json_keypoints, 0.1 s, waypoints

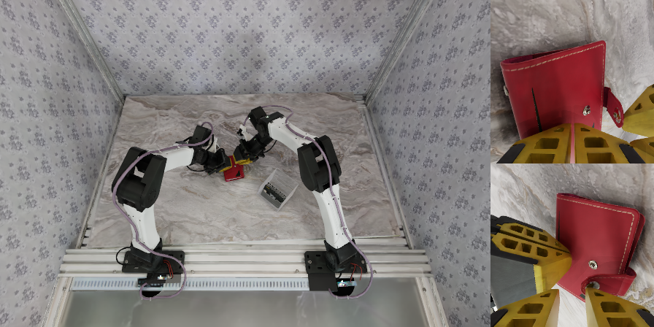R 362 24 56, -23 63 -74, 24 -70 -67, 17. L 355 64 30, 16 -63 -76, 14 -75 65, 0. Camera -167 -1 955, 50 0 -87, 0 -100 0
{"right": {"points": [389.3, -51.5, 144.4, 357.1, 37.6, 68.3, 366.2, 11.4, 43.0]}, "left": {"points": [335.4, 139.1, 121.3, 356.0, 56.1, 36.5, 353.2, 71.1, 23.5]}}

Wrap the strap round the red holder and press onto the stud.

{"right": {"points": [391.1, -46.8, 134.7, 359.8, 41.7, 57.9, 369.0, 16.6, 33.6]}, "left": {"points": [330.7, 143.6, 119.2, 347.7, 62.7, 31.7, 344.6, 78.0, 19.2]}}
